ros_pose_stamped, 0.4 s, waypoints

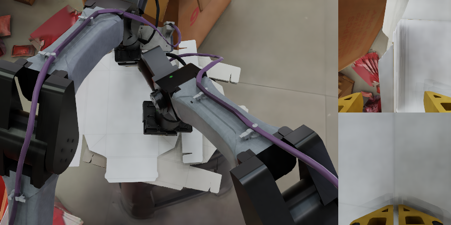R 325 50 15, -2 21 -98, 13 -97 -21, 0. L 523 139 37, 34 4 -94, -93 -13 -35, 49. Camera 118 7 700, 34 4 -94, 10 -99 0
right_pose: {position: {x: 0.3255, y: 0.0504, z: 0.0150}, orientation: {x: -0.992, y: -0.064, z: 0.005, w: 0.107}}
right_gripper: {position: 0.0000}
left_pose: {position: {x: 0.5228, y: 0.1394, z: 0.0369}, orientation: {x: -0.744, y: 0.645, z: -0.117, w: 0.131}}
left_gripper: {position: 0.0494}

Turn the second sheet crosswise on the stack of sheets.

right_pose: {position: {x: 0.3238, y: 0.0472, z: 0.0070}, orientation: {x: -0.993, y: -0.062, z: 0.008, w: 0.098}}
left_pose: {position: {x: 0.5450, y: 0.1395, z: 0.0575}, orientation: {x: -0.724, y: 0.634, z: -0.177, w: 0.204}}
left_gripper: {position: 0.0503}
